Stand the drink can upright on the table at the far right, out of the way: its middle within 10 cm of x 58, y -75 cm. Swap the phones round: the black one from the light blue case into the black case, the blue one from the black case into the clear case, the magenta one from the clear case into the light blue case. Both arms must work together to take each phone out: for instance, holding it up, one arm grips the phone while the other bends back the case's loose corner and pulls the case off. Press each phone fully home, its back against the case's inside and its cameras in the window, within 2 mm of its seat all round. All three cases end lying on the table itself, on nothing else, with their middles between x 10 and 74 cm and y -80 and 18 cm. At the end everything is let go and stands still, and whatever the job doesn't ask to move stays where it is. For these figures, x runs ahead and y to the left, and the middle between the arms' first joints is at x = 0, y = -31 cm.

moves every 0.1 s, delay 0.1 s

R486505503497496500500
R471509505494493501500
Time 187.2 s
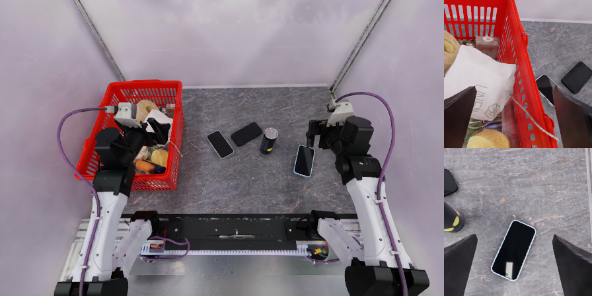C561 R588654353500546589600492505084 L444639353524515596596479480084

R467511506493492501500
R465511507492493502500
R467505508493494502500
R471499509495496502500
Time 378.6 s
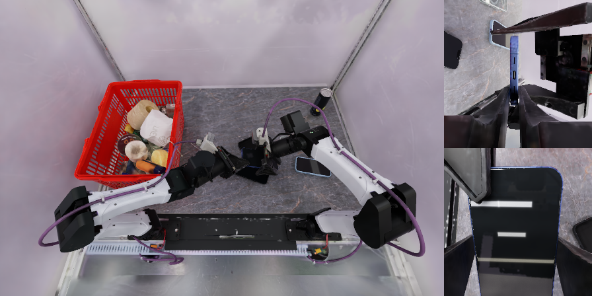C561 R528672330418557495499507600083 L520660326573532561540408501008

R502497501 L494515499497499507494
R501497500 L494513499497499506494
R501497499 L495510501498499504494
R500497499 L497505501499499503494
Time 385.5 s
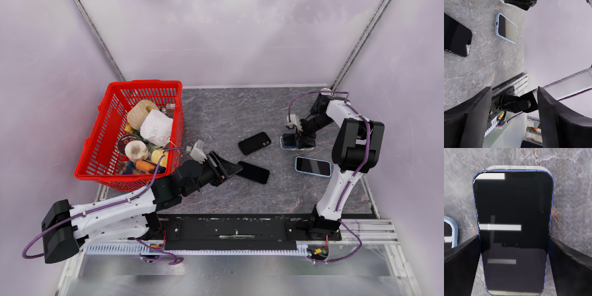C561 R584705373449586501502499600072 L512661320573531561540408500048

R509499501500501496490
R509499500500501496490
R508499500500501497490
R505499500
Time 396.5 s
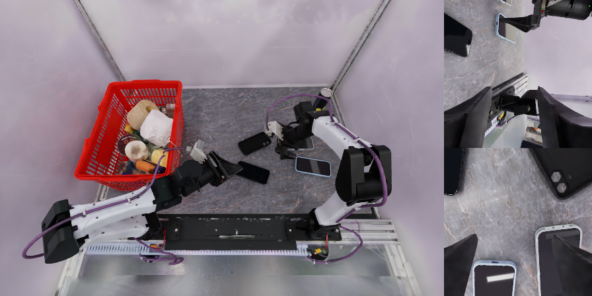C561 R558694355450586510513496599084 L512661320573531561540408500048

R468485488506509507500
R470488489506510507500
R464493483505511507500
R471491488506508506500
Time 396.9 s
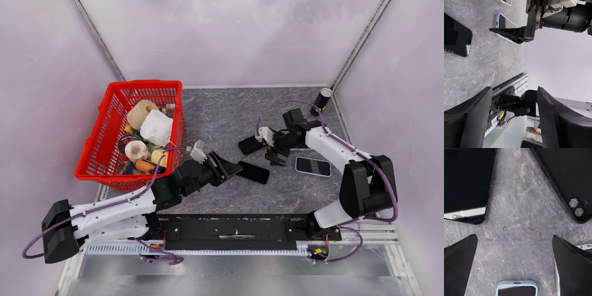C561 R548695348447584512517496598084 L512661320573531561540408500048

R472492491507510506500
R472494493507511506500
R469498489507511506500
R471495492507509506500
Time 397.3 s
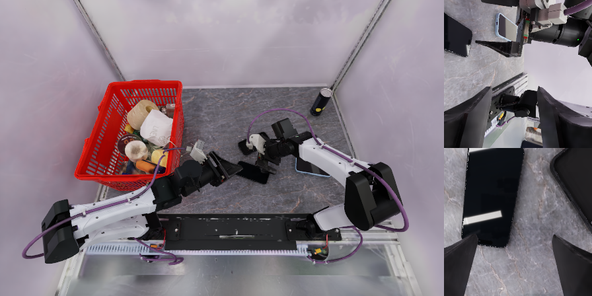C561 R539697341446583515521497598084 L512661320573531561540408500048

R478494499507510506500
R482493504507510506500
R484494503507509506500
R485494502506507505500
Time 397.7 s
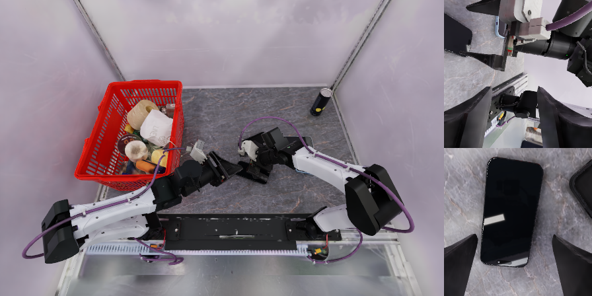C561 R532700337446582518526496596084 L512661320573531561540408500048

R487492502506506505500
R490490505506506505500
R493493506505505504500
R495496506503504503500
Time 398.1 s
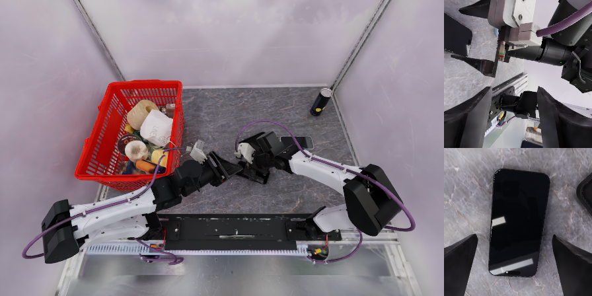C561 R529701336446582520529496596084 L512661320573531561540408500048

R496499506502504502500
R496502505501503502500
R497500505502503502500
R496496505503502502500
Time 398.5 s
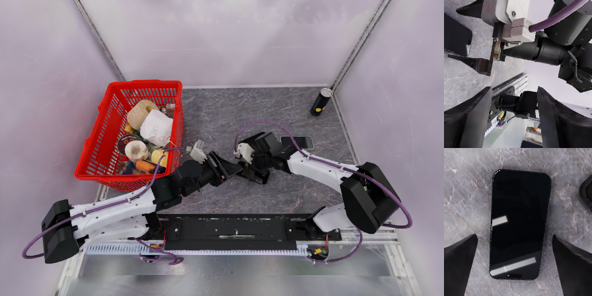C561 R528703336447582520531497595084 L512661320573531561540408500048

R496493506504502503500
R497492505504502503500
R497493505504502503500
R497493506504502503500
R497493505504502503500
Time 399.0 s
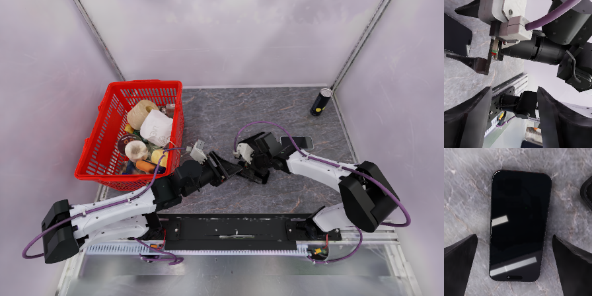C561 R528703336447582520531497595084 L512661320573531561540408500048

R498494503503501502500
R499494501
R499494501
R500496501
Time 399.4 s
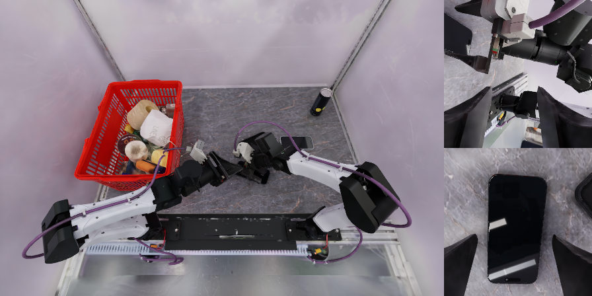C561 R528702337446581523533495594084 L512661320573531561540408500048

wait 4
R502504499498501499500
R503507500496503499500
R505510500495504499500
R505513500493505498500
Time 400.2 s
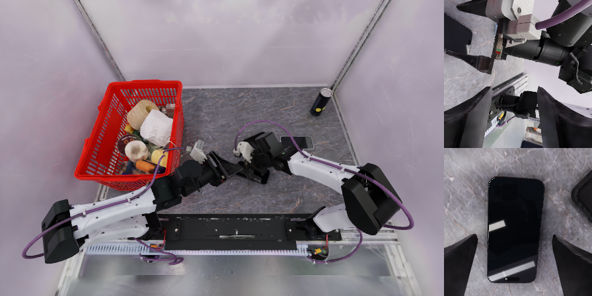C561 R527701337445580524533495594084 L512661320573531561540408500048

R505517500493505497500
R505520501492504496500
R504519501493503496500
R503516503494502497500
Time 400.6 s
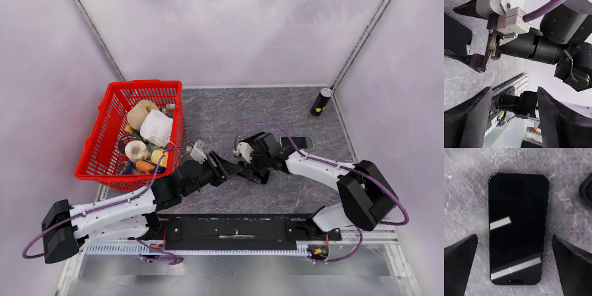C561 R528705336447582521535499594084 L512661320573531561540408500048

R502513504496502497500
R501511505496502498500
R501509506497502498500
R500509507497502498500
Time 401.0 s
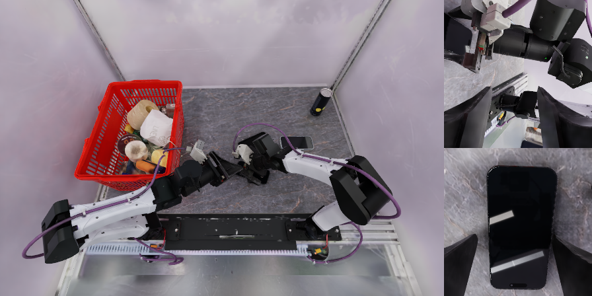C561 R529709336450585518536502593084 L512661320573531561540408500048

R500509507497502498500
R499506507497502499500
R499504508
R499504507
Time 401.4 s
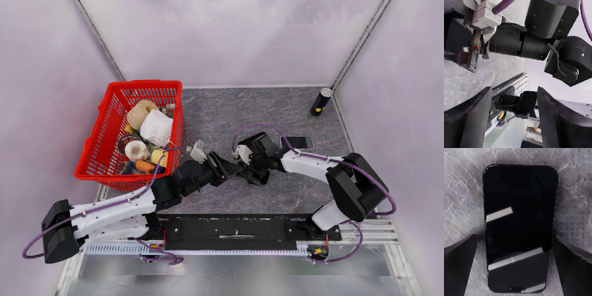C561 R529710336451585516536503593084 L512661320573531561540408500048

R500504506
R500504506
R500504505
R500504504
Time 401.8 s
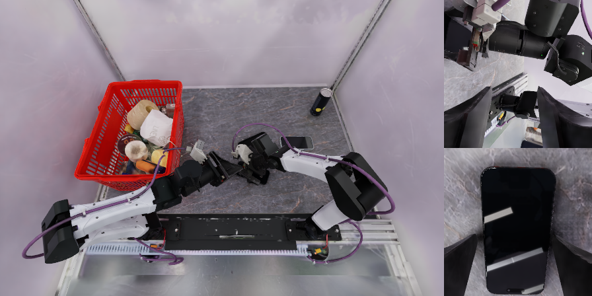C561 R528710337451585517536503593084 L512661320573531561540408500048

R501504500
R502504498
R502504497
R502504497
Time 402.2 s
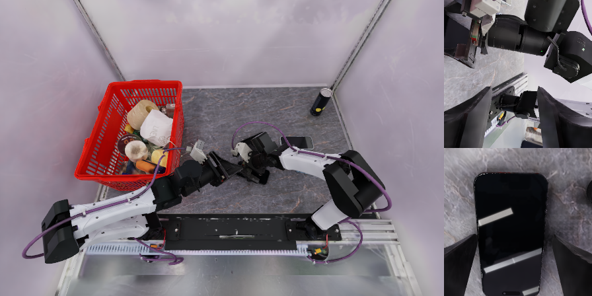C561 R528710338451585517537503593084 L512661320573531561540408500048

R502503496
R503503496
R503503496
R502504496
R503504496
R503504496
R502504496498500499460
R502503496499500498460
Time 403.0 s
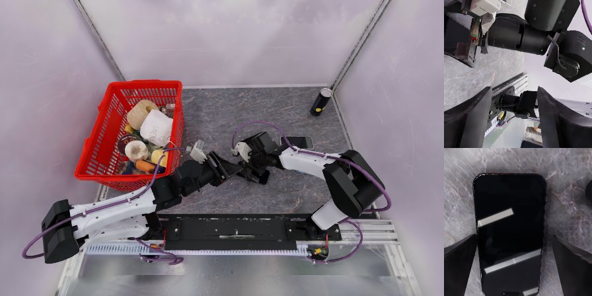C561 R528710339450585517538503593078 L512661320573531561540408500048

R502503494498499498460
R502503493498499498460
R502503493498499498460
R502503494498499498460
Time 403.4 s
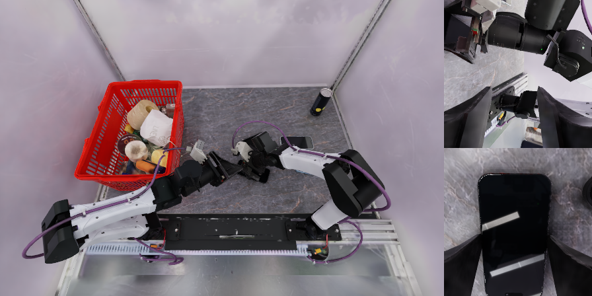C561 R528710339450585518538503592072 L512661320573531561540408500048

R502492493501499501490
R502481493505499503490
R503471496507497504490
R504461500510494506490
R502453516511487506490
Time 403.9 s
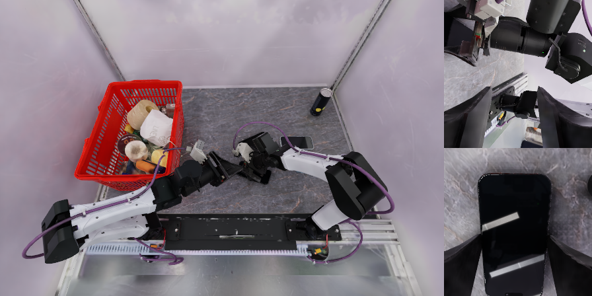C561 R530709337451585517538503592072 L512661320573531561540408500048

R502452527510481505490
R500455536508474503490
R498460539508469503490
R500472534505466501490
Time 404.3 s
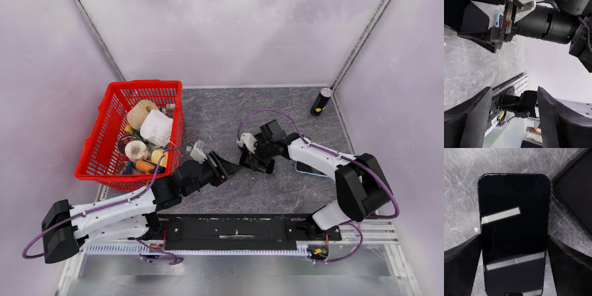C561 R532699347447583516528499596072 L512661320573531561540408500048

R503480528504465500490
R503484526503465500490
R502485526504465501490
R502489526504465501490
